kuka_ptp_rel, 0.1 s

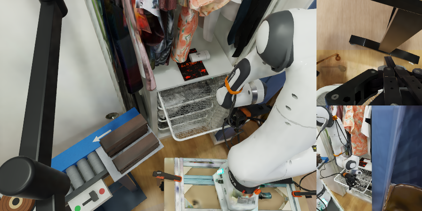R joints 10 19 -14 -158 -14 150 -9, -56 -232 -17, -14 46 -88, 95 31 1, 0. Camera 322 146 968, 1 -45 -89, -100 -2 0

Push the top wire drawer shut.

PTP_REL {A1 -0.29, A2 2.03, A3 0.45, A4 0.69, A5 0.24, A6 1.41, A7 0.07}
GRIP(0.3)
